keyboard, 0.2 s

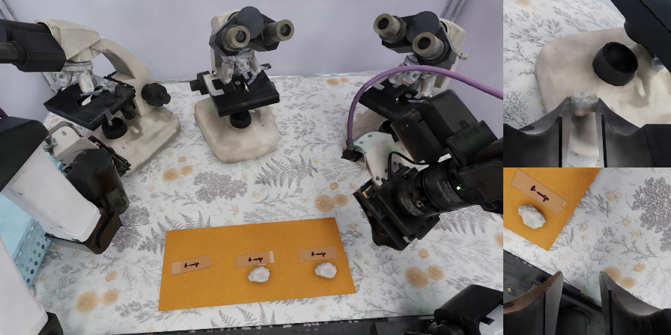R 211 442 213, -23 93 30, 77 -1 63, 39. L -338 495 428, -52 8 85, 79 -34 51, 24. Camera 571, -1 79 61, 100 1 0

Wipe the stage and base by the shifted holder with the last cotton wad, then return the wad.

L> a2 f3 w1 i1 x24
